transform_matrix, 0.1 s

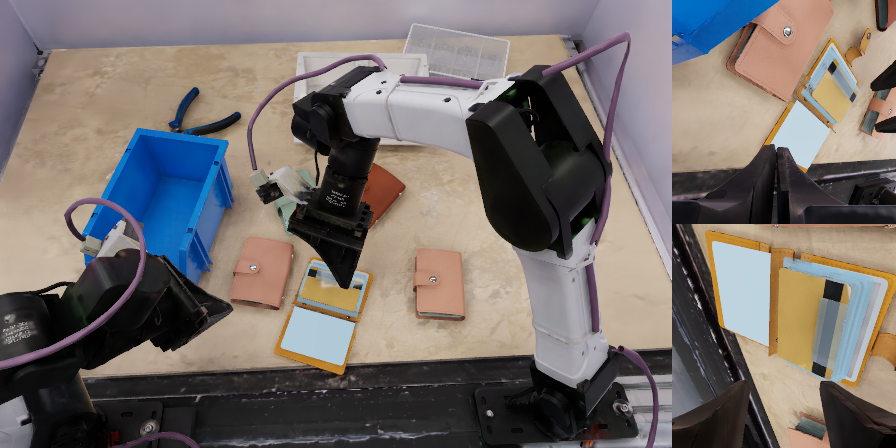R 199 -39 70, -47 28 -84, 82 -23 -53, 49. L 137 129 91, 61 -37 -70, 32 -70 64, 0. Camera -119 -15 702, 53 -2 -85, -4 -100 0
right matrix: 0.344 0.815 -0.466 0.199 0.931 -0.231 0.283 -0.039 0.123 -0.531 -0.838 0.070; gripper: 0.049
left matrix: 0.728 0.316 0.609 0.137 0.613 -0.697 -0.372 0.129 0.307 0.644 -0.701 0.091; gripper: 0.000

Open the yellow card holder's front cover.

right matrix: 0.325 0.832 -0.450 0.214 0.941 -0.234 0.245 -0.047 0.099 -0.503 -0.859 0.061; gripper: 0.050
left matrix: 0.728 0.315 0.609 0.137 0.613 -0.698 -0.372 0.129 0.307 0.644 -0.701 0.091
